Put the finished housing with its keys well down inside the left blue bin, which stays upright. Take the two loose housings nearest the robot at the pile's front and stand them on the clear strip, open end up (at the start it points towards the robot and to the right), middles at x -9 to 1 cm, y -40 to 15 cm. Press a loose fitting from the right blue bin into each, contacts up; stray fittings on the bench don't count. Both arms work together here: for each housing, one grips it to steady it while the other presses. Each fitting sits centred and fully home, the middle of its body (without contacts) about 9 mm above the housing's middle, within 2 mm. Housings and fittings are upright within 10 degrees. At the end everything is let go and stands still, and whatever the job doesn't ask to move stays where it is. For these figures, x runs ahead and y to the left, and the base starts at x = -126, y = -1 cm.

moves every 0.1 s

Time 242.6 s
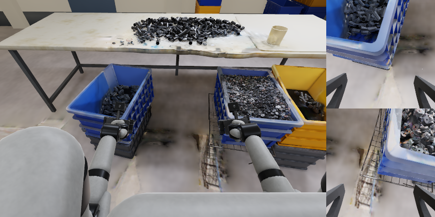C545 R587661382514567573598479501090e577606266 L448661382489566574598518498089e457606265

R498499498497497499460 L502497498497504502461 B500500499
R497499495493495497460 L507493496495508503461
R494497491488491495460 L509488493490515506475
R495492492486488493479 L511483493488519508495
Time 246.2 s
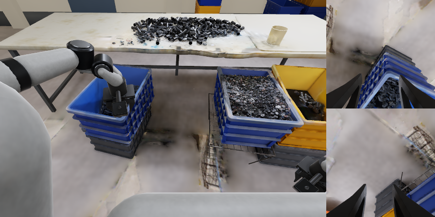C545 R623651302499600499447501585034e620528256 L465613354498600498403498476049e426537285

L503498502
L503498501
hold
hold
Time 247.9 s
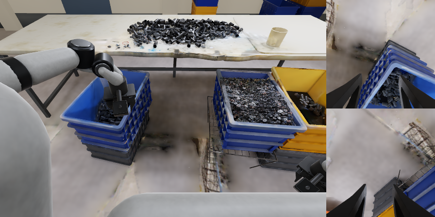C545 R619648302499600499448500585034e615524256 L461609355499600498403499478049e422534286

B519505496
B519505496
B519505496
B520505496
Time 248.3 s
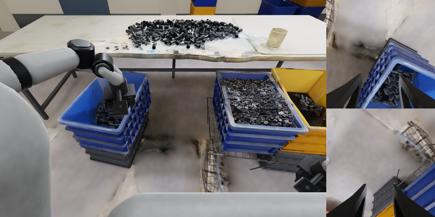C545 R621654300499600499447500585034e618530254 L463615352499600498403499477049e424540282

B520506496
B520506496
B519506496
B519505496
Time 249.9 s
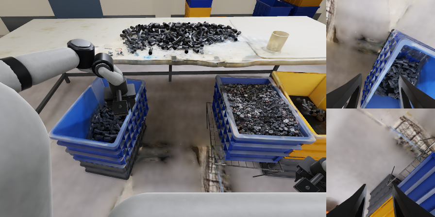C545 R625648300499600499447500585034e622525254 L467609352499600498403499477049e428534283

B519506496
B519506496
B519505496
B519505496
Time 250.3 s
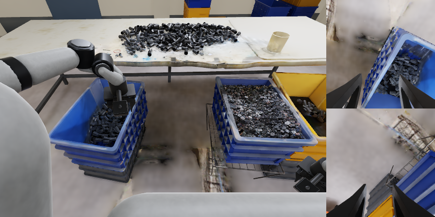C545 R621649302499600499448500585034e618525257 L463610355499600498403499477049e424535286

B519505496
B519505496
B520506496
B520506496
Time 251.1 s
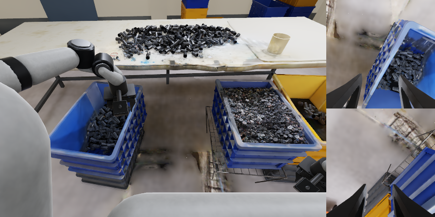C545 R620647299499600499448500586034e616524253 L463608353499600498402499478049e423533284

B519506496
B519506497
B519506496
B519505496
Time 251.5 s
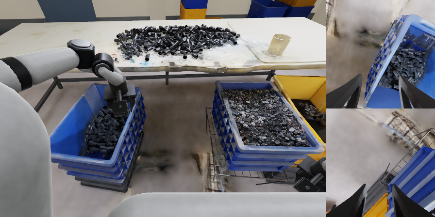C546 R621651302499600499448500586034e617528256 L463612355499600498402499478049e424537286

B520505496
B520505496
B520505496
B519506496
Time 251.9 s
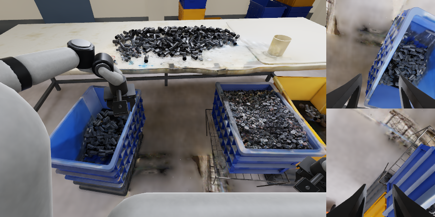C545 R620651301499600499448500585034e617527255 L462612354499600498403499477049e423537284

B519506496
B519506496
B519505496
B519505496
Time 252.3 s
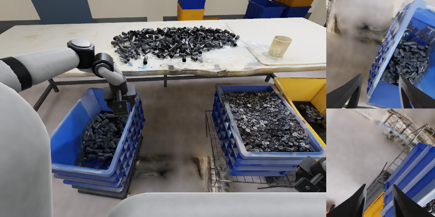C545 R622648302499600499448500585034e618524256 L464609355499600498403499478049e425534286

B519505496
B519506496
B519506496
B519506496
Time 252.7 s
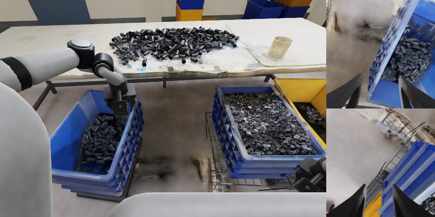C545 R621650302499600499448500586034e617526256 L463611356499600498402499478049e424535287

B520505497
B520505497
B520505496
B519506496
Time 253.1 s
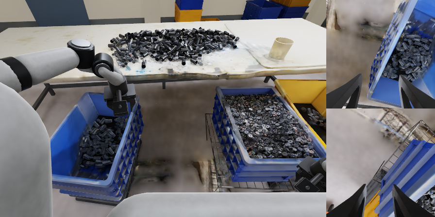C545 R620650303499600499448500586034e617526257 L463611357499600498402499478049e423535288

B519506496
B519506496
B519505496
B519505496
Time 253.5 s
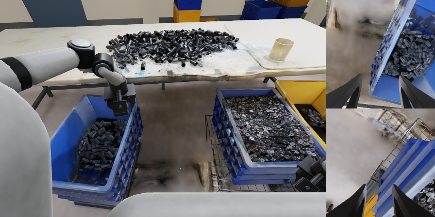C545 R620647303499600499447500585034e617523257 L462608355499600498403499477049e424533285

B519505496
B519506496
B519506496
B519506496
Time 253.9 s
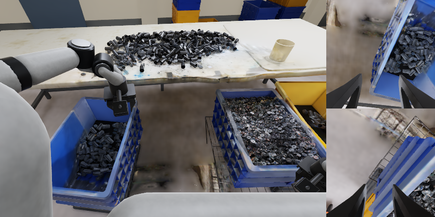C545 R620648303499600499448500585034e617525257 L463609356499600498403499477049e424534286

B519505496
B519505496
B520505496
B520506496
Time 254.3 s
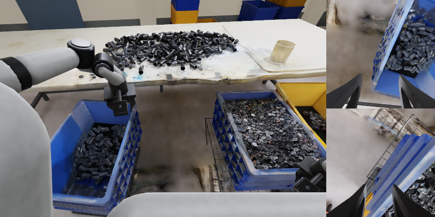C544 R621649306499600499448500585034e617526260 L463610358499600498403499477049e424535289

B520506496
B519506496
B519506496
B519505496
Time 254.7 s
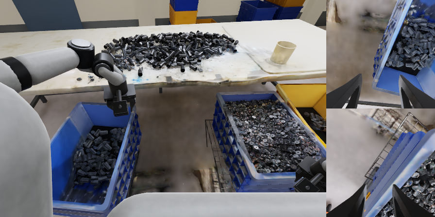C545 R621649301499600499448500586034e618525255 L464610355499600498402499478049e424535286

B519505496
B519505496
B519505496
B519506496
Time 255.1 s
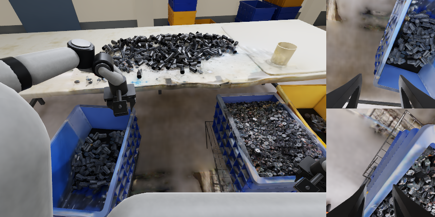C545 R619643304499600499448500585034e616519258 L462604357499600498403499478049e422529288

B519506496
B519506496
B519506496
B520505496
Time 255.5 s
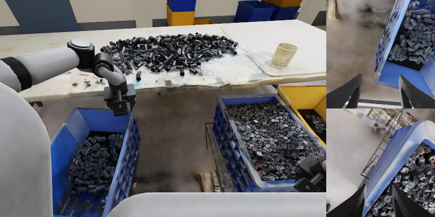C545 R620648298499600499450500587034e615524252 L464609355499600498402499480049e423534287

B520505496
B520505496
B519506496
B519506496
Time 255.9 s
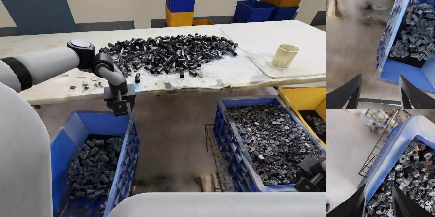C545 R619648303499600499448500586034e615524257 L461609356499600498402499478049e422534287

B519506496
B519505497
B519503498
B519503499
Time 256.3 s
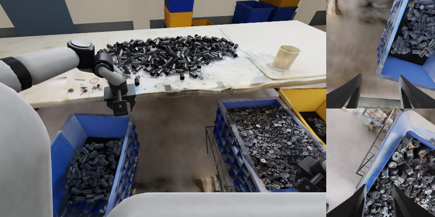C545 R621649301499600499448500585034e617526256 L463610354499600498403499477049e424535285

B520502499
B520501498
B520500498
B520500499
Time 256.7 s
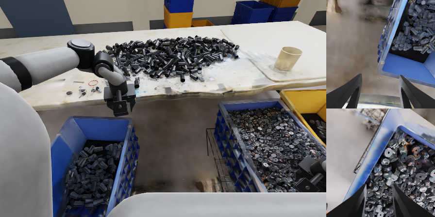C545 R620653300499600499448500585034e617529254 L463614353499600498403499477049e423539283

B520500499
B520500499
B520500499
B520500498
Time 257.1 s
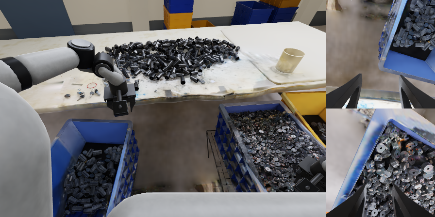C545 R619645304499600499447500585034e616521258 L461606356499600498403499477049e422530287

B520500498
B520499498
B520499499
B520499499
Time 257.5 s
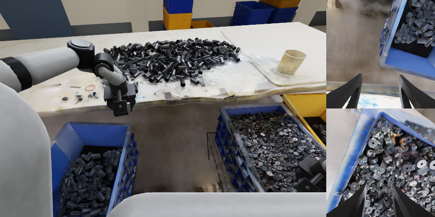C545 R619648302499600499448500585034e616524256 L461609354499600498403499477049e422534285

B520500499
B520500499
B520500499
B520500498
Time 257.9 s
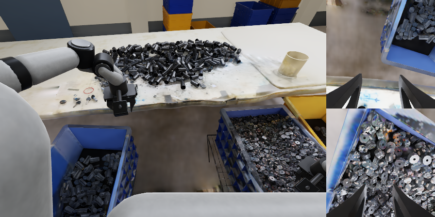C545 R622649304499600499447500585034e619525258 L464609355499600498403499476049e426534286

B520500498
B520500498
B520500499
B520500499
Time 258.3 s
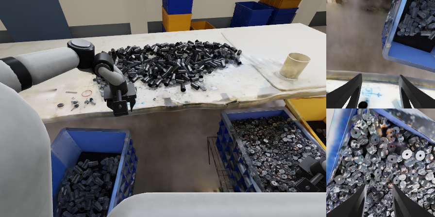C545 R624652298499600499448500586034e621528252 L467613352499600498402499478049e427538283

B520500499
B520499499
B520499499
B520499498
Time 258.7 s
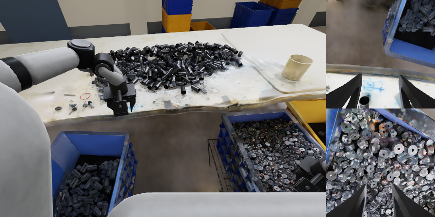C545 R622648305499600499448500585034e618524259 L464609358499600498403499478049e425533289

B520500498
B520500498
B520500499
B520500499
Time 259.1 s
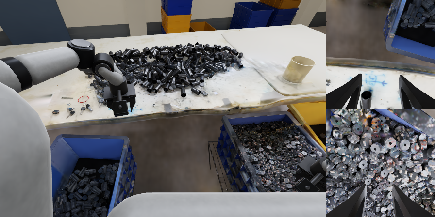C545 R621649304499600499448500585034e618525258 L464610357499600498403499478049e424535288

B520500499
B520500498
B520500498
B519500499
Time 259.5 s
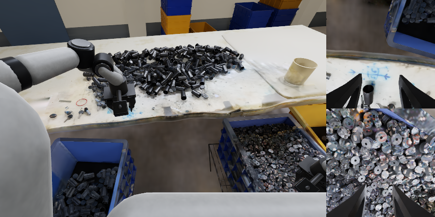C545 R621649303499600499449500586034e617525257 L464610357499600498402499479049e424534288

B519500499
B520499499
B520499498
B520499498
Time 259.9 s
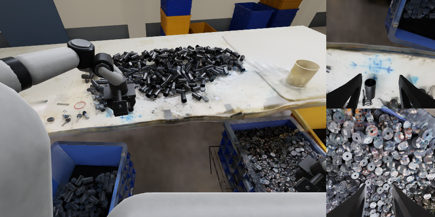C545 R623647302499600499447500585034e620523256 L465608354499600498403499477049e426533284

B520500499
B520500499
B520500499
B520500498
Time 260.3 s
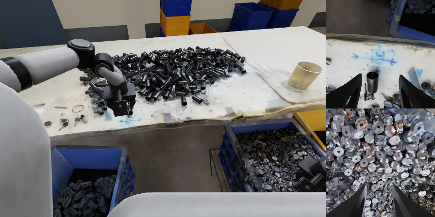C545 R617649306499600499448500585034e613525260 L459610358499600498403499477049e420535289

B520500498
B520500499
B520500499
B520500499
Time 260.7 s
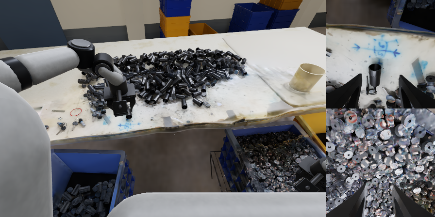C545 R621649299499600499448500586034e617525253 L463610353499600498402499478049e424535284

B520500499
B520499498
B520499498
B520499498
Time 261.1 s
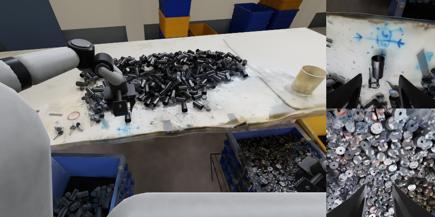C546 R620649302499600499447500585034e617525256 L462610354499600498403499477049e424534284

B520500499
B520500499
B520500499
B515500499
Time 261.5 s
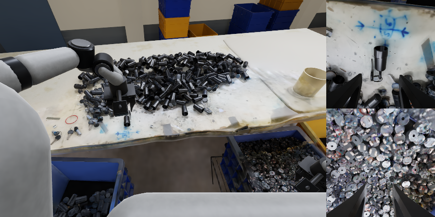C545 R621648302499600499449500586034e617525255 L463609356499600498402499478049e424534287

B510500499
B506499500
hold
hold
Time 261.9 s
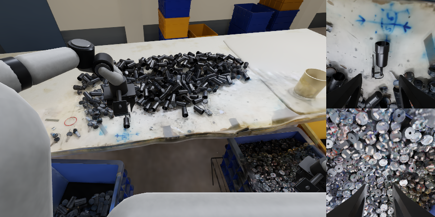C545 R619649301499600499448500586034e615525255 L461610355499600498402499478049e422535285

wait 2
L501508497
L501517493
L503525491
L501529491
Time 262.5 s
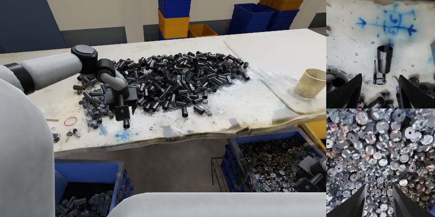C545 R619649301499600499448500586034e615525255 L462615354499600500402499479049e421537285

L500527493
L500523495
L501517497
L502513499
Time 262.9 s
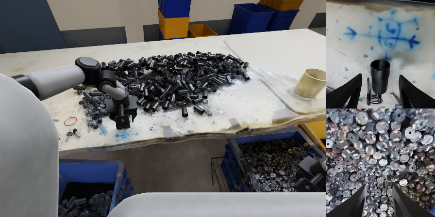C545 R619649301499600499448500586034e615525255 L461623352498600499402498478049e421541285

L502507500
L502503500
L501502501
L501501501
L501502500
L502502500
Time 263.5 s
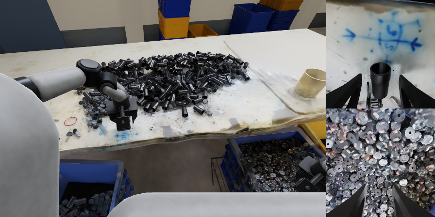C545 R619649301499600499448500586034e615525255 L461624352499600499402499478049e421542285

hold
hold
hold
hold
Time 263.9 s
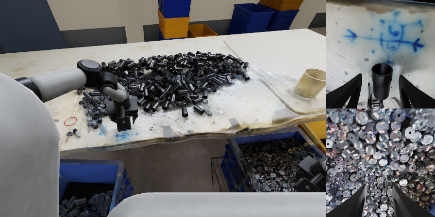C545 R619649301499600499448500586034e615525255 L462624352499600499402499478049e421542285

L500500500501500500460
L500500500501500500460
L500499499500500500465
L500499499500500500472
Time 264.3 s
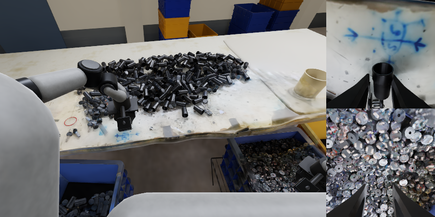C545 R619649301499600499448500586034e615525255 L462624352499600500402499478029e421542285

L499499500500500500472
L500499500500500500472
L499488499
L499477499
L489474482501499501490
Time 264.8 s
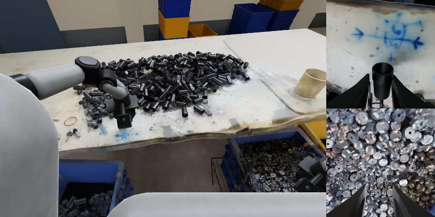C545 R619649301499600499448500586034e615525255 L463619351500600500402500478029e420539282

L480477465501498502490
L470489447499496501490
L465496442500494501490
L464502438500494501490
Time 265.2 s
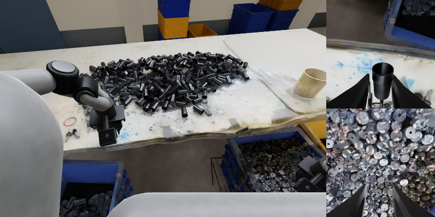C545 R619649301499600499448500586034e615525255 L454615330500600500403500474029e412526266

L464505439500495502490
L464513440500495503490
L467520440500495503490
L470527442500496503490
